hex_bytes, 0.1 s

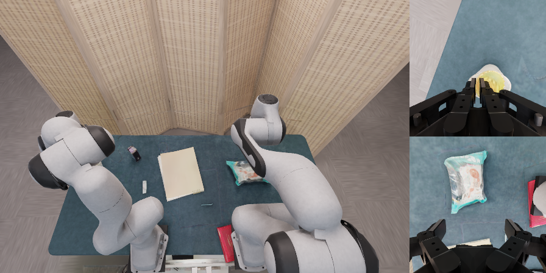R 224 836 499, 0 100 -3, 5 -3 -100, 85. L -661 1019 564, -15 99 -9, 87 17 47, 5. Camera 1159, 1 82 57, 100 -1 0

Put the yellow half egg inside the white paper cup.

8008008008008008000058067FD8028017FF7F6FFF
